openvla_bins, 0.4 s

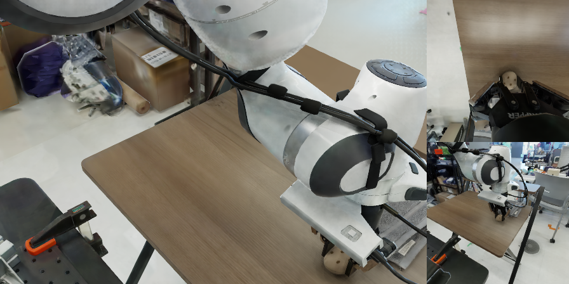R 199 185 738, -2 77 64, -65 -49 58, 42. Camera 629, 0 -78 -63

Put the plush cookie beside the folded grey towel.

128 127 128 128 128 128 206
